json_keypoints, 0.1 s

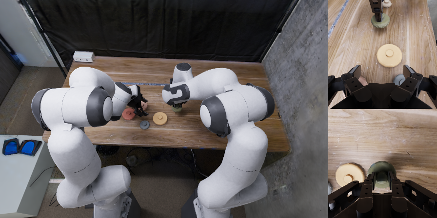R 530 -77 103, 1 1 -100, 9 -100 -1, 26. L 496 109 112, 11 -63 -77, -99 -12 -4, 85. Camera -157 15 1114, 54 -1 -84, 2 -100 2
{"right": {"points": [528.9, -78.3, 223.3, 528.0, -54.3, 103.6, 532.1, -99.7, 103.1]}, "left": {"points": [483.1, 184.3, 204.0, 444.5, 102.2, 109.7, 548.1, 115.2, 113.8]}}

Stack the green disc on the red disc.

{"right": {"points": [514.4, -46.8, 238.3, 512.2, -36.6, 118.3, 515.2, -56.5, 118.3]}, "left": {"points": [475.6, 170.2, 177.2, 440.5, 70.3, 100.3, 543.8, 87.4, 102.3]}}
